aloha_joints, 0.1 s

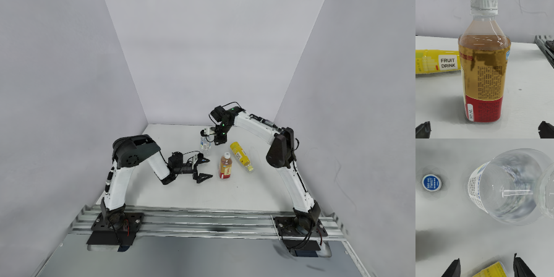R joints 42 135 136 -69 2 -49, 405 -39 155, 30 22 -93, 95 -1 30, 47. L joints -45 122 38 76 35 4, 252 7 87, 16 -98 -12, -99 -16 0, 102. Camera -174 13 676, 75 0 -66, 2 -100 1
[-0.794, 2.137, 0.670, 1.319, 0.609, 0.077, 1.00, 0.737, 2.357, 2.369, -1.200, 0.037, -0.861, 0.46]

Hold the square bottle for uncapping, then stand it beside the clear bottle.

[-0.819, 2.196, 0.723, 1.333, 0.584, 0.069, 1.00, 0.739, 2.353, 2.371, -1.215, 0.036, -0.810, 0.51]
